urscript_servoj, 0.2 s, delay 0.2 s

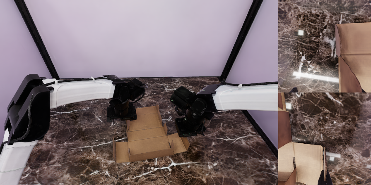R joints 46 100 66 -47 4 32, 259 -182 46, 15 5 -99, 16 -99 -3, 1. L joints -47 130 107 -61 -15 -54, 347 88 43, 26 9 -96, 14 -99 -6, 74. Camera -87 1 580, 76 0 -65, 0 -100 -1
servoj([0.8027, 1.7473, 1.1460, -0.8233, 0.0656, 0.5604]) # right
rq_move(253) # right
servoj([-0.8255, 2.2661, 1.8679, -1.0580, -0.2609, -0.9383]) # left
rq_move(48) # left

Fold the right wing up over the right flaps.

rq_move(255) # right
servoj([-0.8462, 2.3572, 1.9785, -1.0895, -0.2702, -0.9675]) # left
rq_move(86) # left
